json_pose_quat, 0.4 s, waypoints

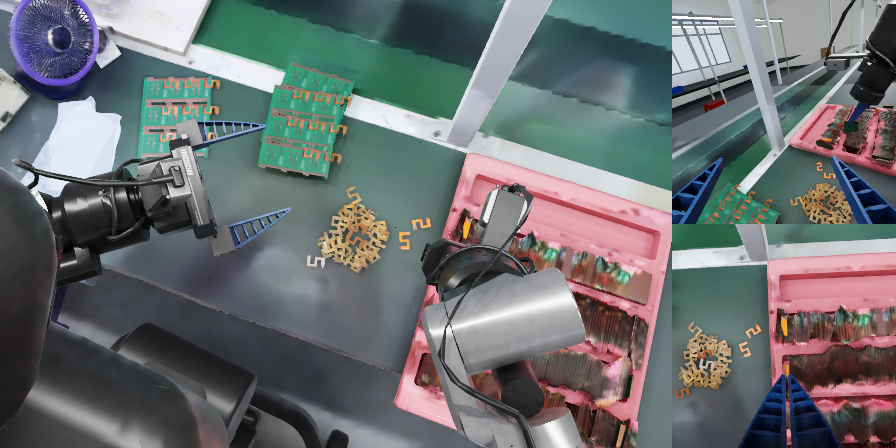R 335 -304 141, 41 4 -91, 10 -100 0, 2. L 315 -32 238, 68 -73 -6, -73 -66 -19, 101. Camera 135 -205 871, 23 11 -97, 41 -91 0
{"right": {"position": [0.335, -0.304, 0.141], "rotation": [0.010, -0.976, -0.049, -0.213], "gripper": 0.002}, "left": {"position": [0.315, -0.032, 0.238], "rotation": [0.214, 0.637, -0.353, 0.651], "gripper": 0.101}}

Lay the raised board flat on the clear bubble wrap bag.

{"right": {"gripper": 0.000}, "left": {"position": [0.268, -0.047, 0.222], "rotation": [0.227, 0.609, -0.448, 0.614]}}
